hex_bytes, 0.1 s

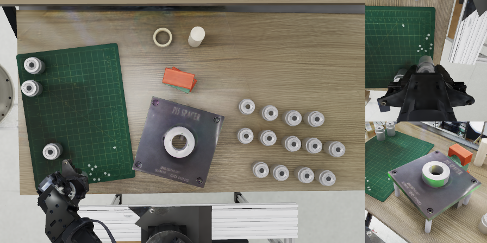R -174 773 -156, 2 100 -4, 14 -4 -99, 30. Camera 866, 5 100 -5, 100 -5 0

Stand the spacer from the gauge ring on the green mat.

7E77F38738077FA804FFF
